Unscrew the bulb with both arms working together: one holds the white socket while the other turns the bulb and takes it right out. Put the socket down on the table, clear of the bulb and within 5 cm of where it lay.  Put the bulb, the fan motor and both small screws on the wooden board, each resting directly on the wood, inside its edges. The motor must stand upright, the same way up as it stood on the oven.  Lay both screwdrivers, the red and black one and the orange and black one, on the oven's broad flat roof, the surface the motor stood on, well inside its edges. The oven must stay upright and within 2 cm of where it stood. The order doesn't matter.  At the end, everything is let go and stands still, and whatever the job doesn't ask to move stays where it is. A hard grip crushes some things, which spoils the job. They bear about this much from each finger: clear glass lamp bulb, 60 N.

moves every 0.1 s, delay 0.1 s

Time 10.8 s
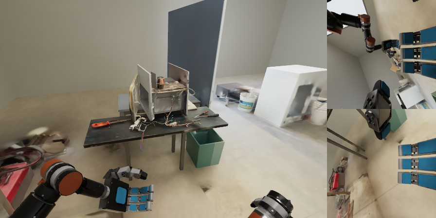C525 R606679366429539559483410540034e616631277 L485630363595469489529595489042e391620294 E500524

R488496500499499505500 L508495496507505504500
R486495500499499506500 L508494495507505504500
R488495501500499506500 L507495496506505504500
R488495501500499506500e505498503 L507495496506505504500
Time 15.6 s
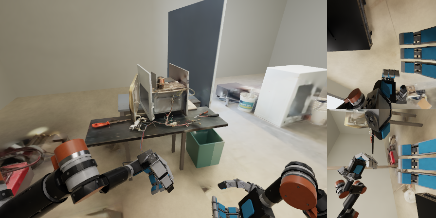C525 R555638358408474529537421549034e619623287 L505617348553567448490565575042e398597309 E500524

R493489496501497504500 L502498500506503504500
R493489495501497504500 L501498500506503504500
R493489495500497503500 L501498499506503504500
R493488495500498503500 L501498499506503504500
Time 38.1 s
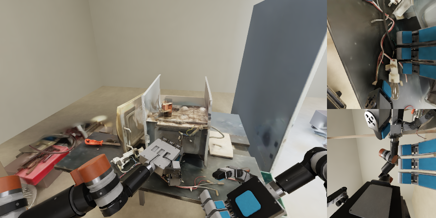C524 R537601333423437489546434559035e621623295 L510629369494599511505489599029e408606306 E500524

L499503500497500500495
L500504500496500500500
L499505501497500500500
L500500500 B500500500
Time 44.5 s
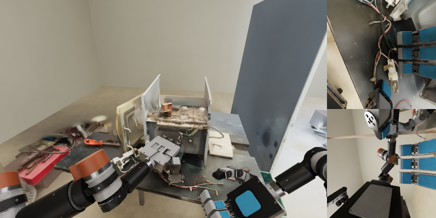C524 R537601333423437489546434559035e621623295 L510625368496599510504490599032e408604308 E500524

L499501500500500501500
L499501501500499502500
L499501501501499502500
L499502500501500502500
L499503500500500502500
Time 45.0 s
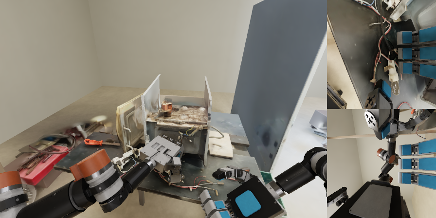C524 R537601333423437489546434559035e621623295 L510625368494599511504490599032e409603308 E500524

L499502500500500502500
L499502500
L500502500
L500503500
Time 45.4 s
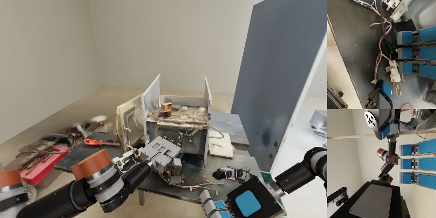C524 R537601333423437489546434559035e621623295 L510626368492599511504489599032e409603308 E500524

L500503499
L499503499
L499503500
L500503500
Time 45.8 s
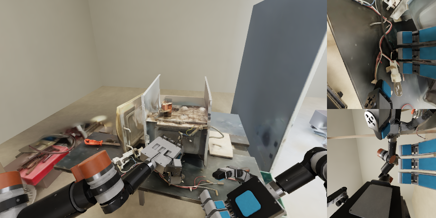C524 R537601333423437489546434559035e621623295 L510626368492599511504489599032e409604307 E500524

L500502500
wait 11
L499503499
L499504499
L499503500
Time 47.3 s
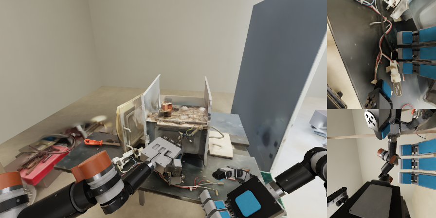C524 R537601333423437489546434559035e621623295 L510627368492599512504489599032e409604307 E500524

L499503500
L500503499
L500503499
L499503500
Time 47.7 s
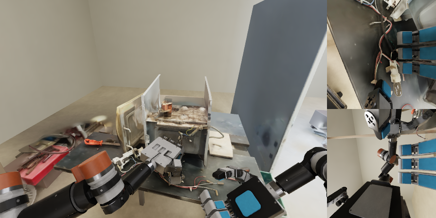C524 R537601333423437489546434559035e621623295 L510627368492599512504489599031e409604307 E500524

L499503500
L499503499
L499503499
L499502499
L499502500
L499503500
L499502500
L499502499
L499503499
L499504500
L499504500
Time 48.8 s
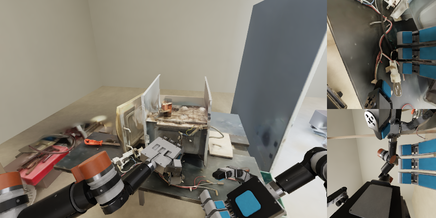C524 R537601333423437489546434559035e621623295 L510627368492599511504489599031e409604307 E500524

L499504500
L499504499
L499504499
L499504499
L500504499
L499504499
L499504499
L499504499
L499504499
L499504499
L499504500
L499504500
L499504499
L499504499
L499504499
L499504499
L499501499
L499498500
L499499499499500500511
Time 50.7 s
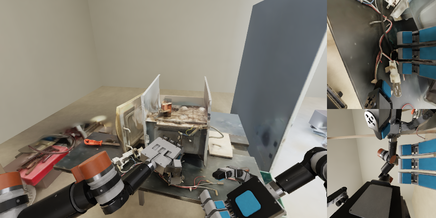C524 R537601333423437489546434559035e621623295 L510627368492599511504489599031e409604307 E500524

L499499497498500500511
L499499497498500500514
L499499498499500499511
L499499499499500499506
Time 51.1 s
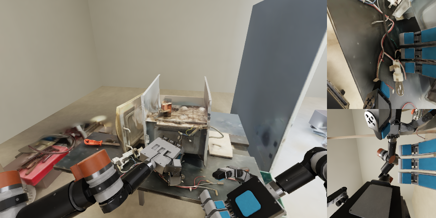C524 R537601333423437489546434559035e621623295 L510627367492599509504492600046e408603308 E500524

hold
L500501500
L500502500
L499503500
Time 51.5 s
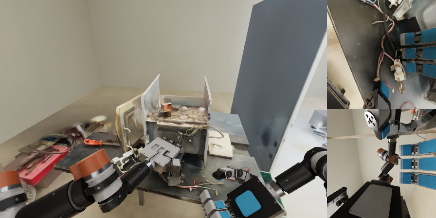C524 R537601333423437489546434559035e621623295 L509627367493599508504492600048e408603308 E500524

L500503500
L500503500
L500503500
hold
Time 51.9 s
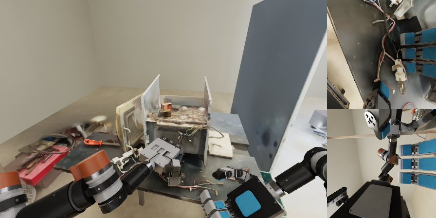C524 R537601333423437489546434559035e621623295 L509628367493599508504492600048e408604308 E500524

hold
hold
hold
L500501500500500500491
L500501500499500500491
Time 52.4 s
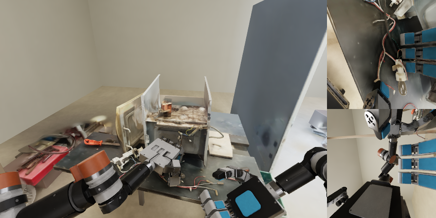C524 R537601333423437489546434559035e621623295 L509628367493599508504492600047e408604307 E500524

L500502501498500500491
L500502501
L500502501499500500491
L500502501498500501495
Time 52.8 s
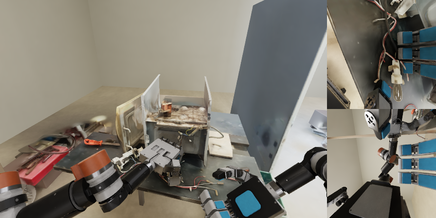C524 R537601333423437489546434559035e621623295 L509629367493600506504494600031e408604308 E500524

hold
L500501501499500500496
hold
L500501501499500500494
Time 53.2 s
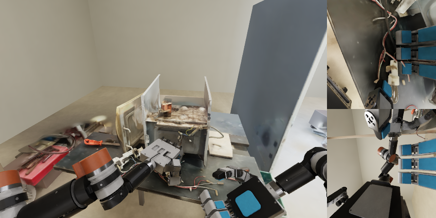C524 R537601333423437489546434559035e621623295 L509629368492600504504496600023e408603308 E500524

hold
hold
hold
hold
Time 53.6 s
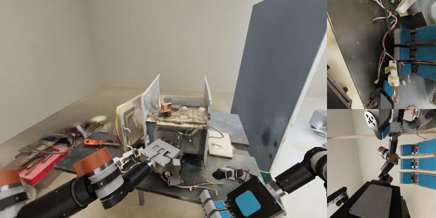C524 R537601333423437489546434559035e621623295 L509630368492600504504497600017e409603308 E500524

L500500500500500500490
L500500500500500500490
hold
hold
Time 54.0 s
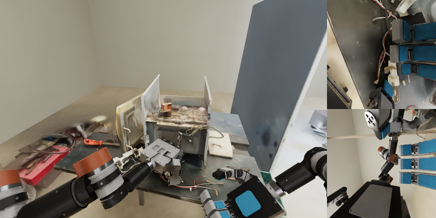C524 R537601333423437489546434559035e621623295 L509630368492600504504497600005e409603308 E500524

hold
hold
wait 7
L500495499
L500490498
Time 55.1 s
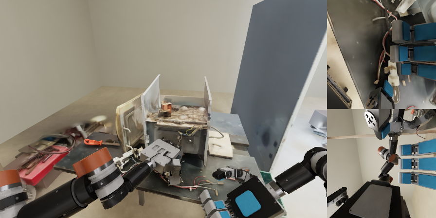C524 R537601333423437489546434559035e621623295 L509629368492600504504497600006e408602308 E500524

L499488495501500500500
L499488492502500500500
L499489491503500500500
L499489491
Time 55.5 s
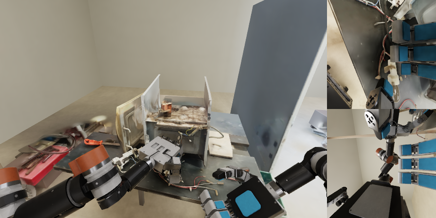C524 R537601333423437489546434559035e621623295 L509624365492600506504495600005e408601309 E500524

L499491493502500501500
L499490493e502504498
L499489491503500500500e502505497
L499490491503500500500
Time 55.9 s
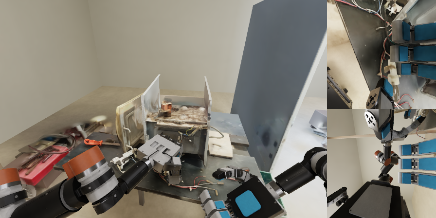C524 R537601333423437489546434559035e621623295 L508620362491599509504491600005e408602309 E500524

L499490491503500501500
L499489491
L499489491503500501500
L499489492503500501500
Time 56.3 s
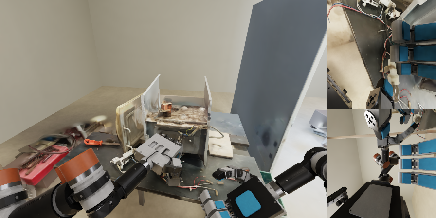C524 R537601333423437489546434559035e621623295 L507616358490599513504488599005e409602308 E500524

L499488493503500500500
L499487495504500501500
L499487496504500501500
L499486496503500500500
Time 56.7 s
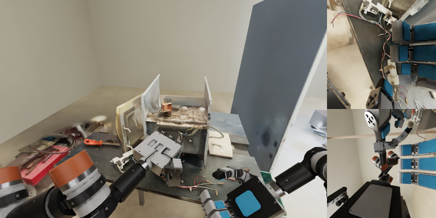C524 R537601333423437489546434559035e621623295 L507611356489598518504482598005e409600309 E500524

L498486495503500501500
L498486495504500501500
L499488496504500501500e503500499
L499488497503500501500
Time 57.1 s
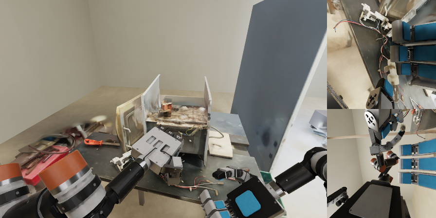C524 R537601333423437489546434559035e621623295 L506605354487596523504477597005e410599309 E500524

L499487498503500500500
L499486499504500501500
L498486498504500501500
L498486498504500501500
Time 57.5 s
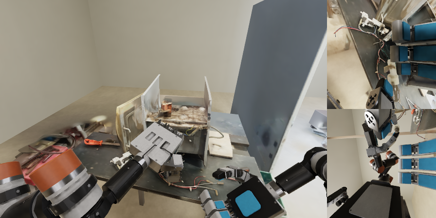C524 R537601333423437489546434559035e621623295 L505599353486595528504472596005e411597310 E500524

L499486499504500501500
L499486498504500500500
L499491499
L500497500
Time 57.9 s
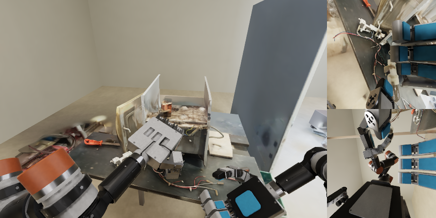C524 R537601333423437489546434559035e621623295 L504594352485593533504467594005e411595310 E500524

hold
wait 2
R495498502
R489497505
R487497506501499500500
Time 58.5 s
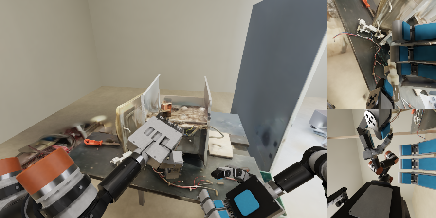C524 R535600333423437489546434559035e620623296 L504593352485593534504467594005e411595311 E500524

R489497505
R490497505
R489497506
R488497506
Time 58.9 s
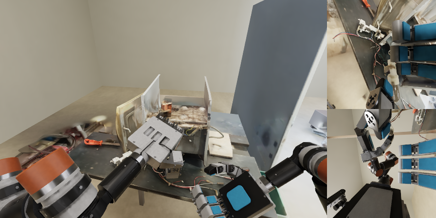C524 R531599336423437488545433559035e617620298 L504593352485593534504467594005e411595311 E500524

R489497505e500491507
R491497505500499500500e502491507
R493498505
R492498504
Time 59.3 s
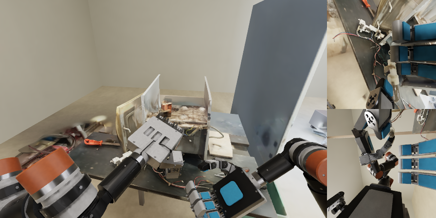C524 R526598338423437488545433559035e616617300 L504593352485593534504467594005e411595311 E500524

R493498503
R494498503
R494499503
R495499502e503494504
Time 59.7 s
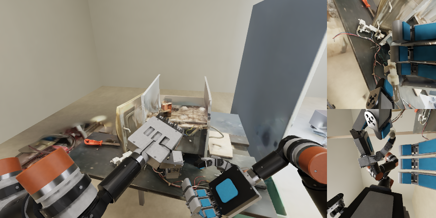C524 R524597340423437488545433560035e614616302 L504593352485593534504467594005e411595311 E500524

R496499502e504494504
R497500503
R496499502
R496499501
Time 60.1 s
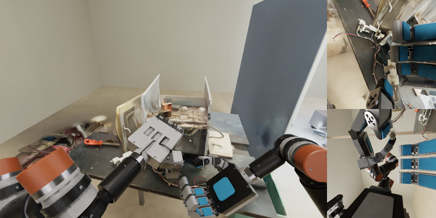C524 R522597341423437488545433560035e615614303 L504593352485593534504467594005e411595311 E500524

R497499501500499500500
R497499502
R497499502
R498499501
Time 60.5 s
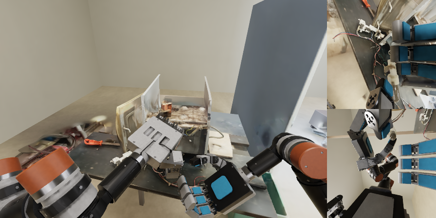C524 R520596342423437487544433560035e614613303 L504593352485593534504467594005e411595311 E500524

R498499501e504496503
R498500501e505496503
R499501501
R498500501
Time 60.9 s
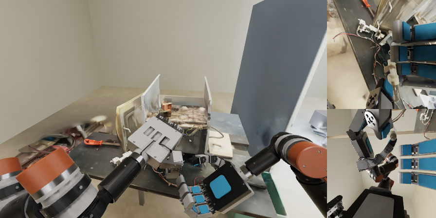C524 R519596342423437487544433560035e615612304 L504593352485593534504467594005e411595311 E500524

R498499501
R498499501
R498499501
R498500501
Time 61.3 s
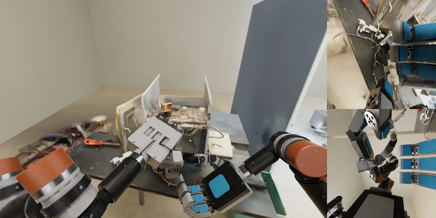C524 R519596342423437487544433560035e614611304 L504593352485593534504467594005e411595311 E500524

R498500501
R498499501
hold
hold
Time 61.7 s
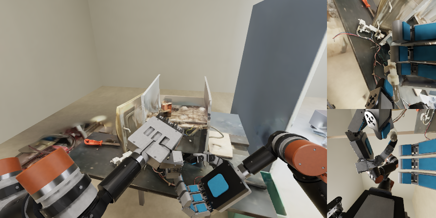C524 R518595343423437487544433560035e613611305 L504593352485593534504467594005e411595311 E500524

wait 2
R495500503500500499500
R490499505500501498500
R489498505
R490498504500502499500
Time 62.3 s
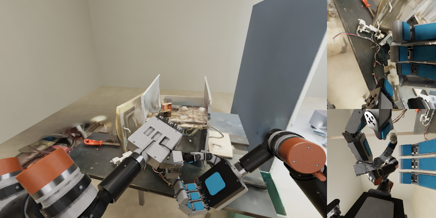C524 R515595344422439488544433560035e612609306 L504593352485593534504467594005e411595311 E500524

R491498504
R494499502
R495499502
R494499503
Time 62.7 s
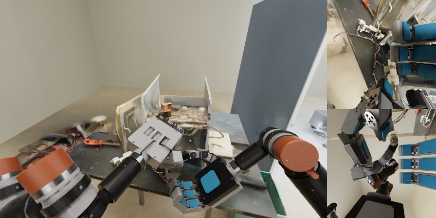C524 R512595346421439489544432559035e609607307 L504593352485593534504467594005e411595311 E500524

R495499503e502493504
R498500501500500499491e504494503
R500500500500500499491
R499500500500500500495
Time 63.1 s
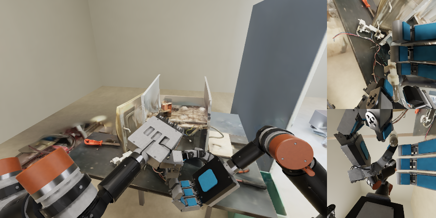C524 R511595346421440489543432559026e609605308 L504593353486593534504467594005e411595311 E500524

R499500500500500500493
R498501498500500500493
R497503497500501500491
R498502498
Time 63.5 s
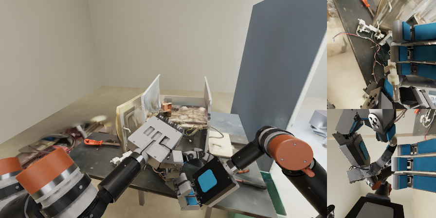C524 R510595346421440490544432559008e609606308 L505593352486593534504467594005e411595311 E500524

R499501499
hold
R500501499507500496500
R500502499514501492500
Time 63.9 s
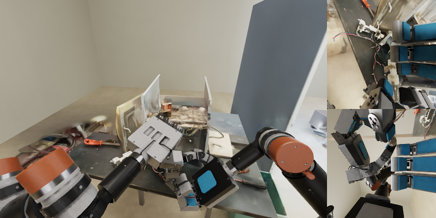C524 R510595346420441489543430557007e609606307 L505593352486593534504467594005e411595311 E500524

R499501500516502491500
R499501500515502491500
R500502499515501491500
R500502499516501491500
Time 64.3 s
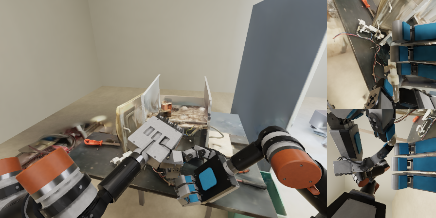C524 R510596346413456480534414538007e609603308 L504593353485593534504467594005e411595311 E500524

R500502500516502490500
R500502500515502490500
R500501500515502491500
R500501500515502491500e488502498
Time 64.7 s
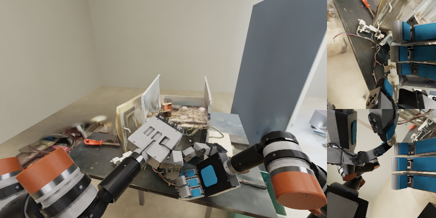C524 R510596347407475475522404516007e608600309 L504593352485593534504467594005e411595311 E500524

R500502500515501491500e485504497
R499501499515501491500
R500501500516502490500
R500501500516502491500
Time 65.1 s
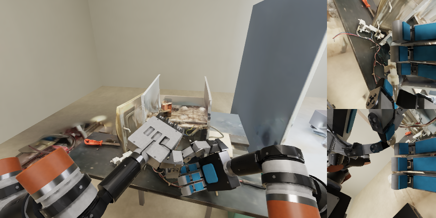C524 R510597347404494474508401492007e604600309 L505593352486593534504467594005e411595311 E500524

R500502500515502491500e486506495
R500502500515502490500e483509493
R499502499514502491500
R499501500515501491500
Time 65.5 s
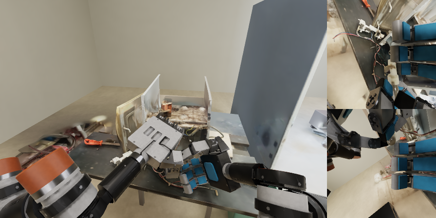C524 R511597348403514478493405469007e600601308 L504593352485593534504467594005e411595311 E500524

R500501501516501491500e489507494
R501501501515502490500e487511491
R500502500514503491500
R499501500515502491500
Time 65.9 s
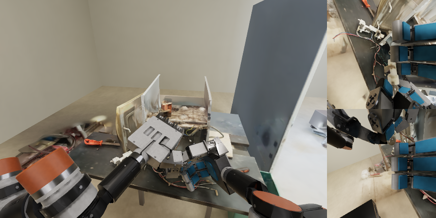C524 R511597348406532486479417449007e596603306 L504593353485593534504467594005e411595311 E500524

R500501499509501495500
R502501499e494515490
R502501499e493518488
R501501499
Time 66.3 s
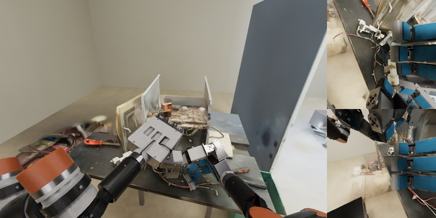C524 R512597348408539492473424440007e595605304 L504593353485593534504467594005e411595311 E500524

R501501499
R501501499
Re496507495
Re496506495
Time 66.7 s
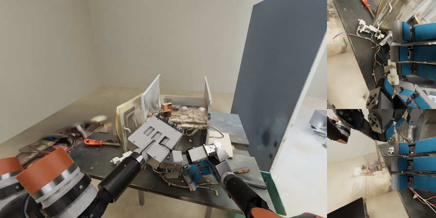C524 R512597348408539492473424441007e594607303 L504593353485593534504467594005e411595311 E500524

hold
hold
hold
hold
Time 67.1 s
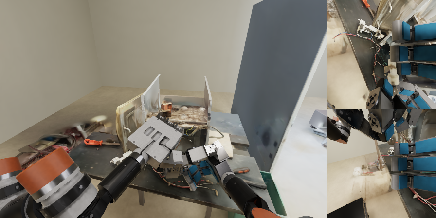C524 R512597348408539492473424441007e594608302 L504593353485593534504467594005e411595311 E500524

R504500497
R509501495
R510502495
R510502494
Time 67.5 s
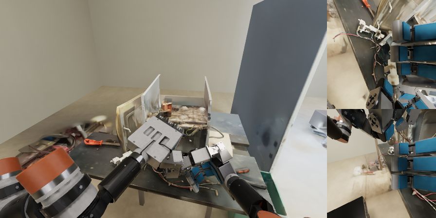C524 R514598346408539491473424441007e594609302 L504593353485593534504467594005e411595311 E500524

R510501494e500513491
R510501494e499514490
R511502497499501499500
R513502501
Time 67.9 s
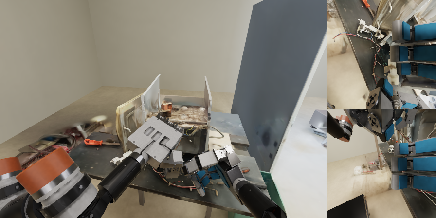C524 R519598344409540492473424441007e596613299 L504593353485593534504467594005e411595311 E500524

R513502503499501498500
R514502503499502498500e500507495
R514501502500502498500e499508493
R513502501499502498500
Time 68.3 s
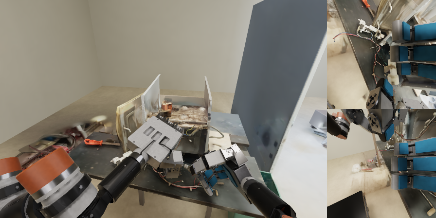C524 R525599345410543493469425442007e597615299 L504593353485593534504467594005e411595311 E500524

R513502502
R512501502500501498500
R512502505499502497500 L501505501499500500500
R511501507499502497500e498504496 L501511502497500500500
